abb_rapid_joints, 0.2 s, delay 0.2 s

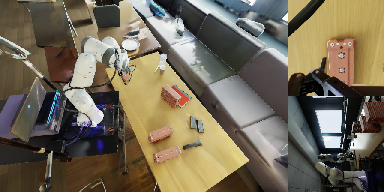R joints 41 37 18 -122 -21 157 -40, 273 494 87, -2 4 -100, -92 -39 0, 89. Camera 379 -481 1173, 6 53 -84, 100 -10 1
MoveAbsJ [40.6,36.7,17.5,-122.4,-21.0,157.2,-39.8], vmax, fine, tool0;
g_MoveTo 89.2;

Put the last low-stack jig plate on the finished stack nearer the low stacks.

MoveAbsJ [47.1,43.9,16.0,-110.9,-22.3,151.5,-37.6], vmax, fine, tool0;
g_MoveTo 88.9;
